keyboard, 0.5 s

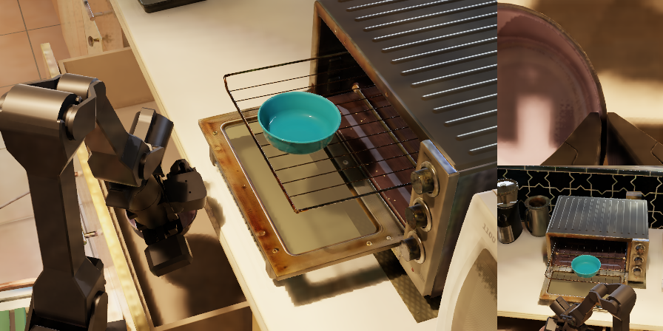R -124 937 895, 21 92 34, 32 27 -91, 1. Camera 902, 0 67 75, 100 0 0

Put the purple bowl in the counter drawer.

> d1 f30 w1 x1
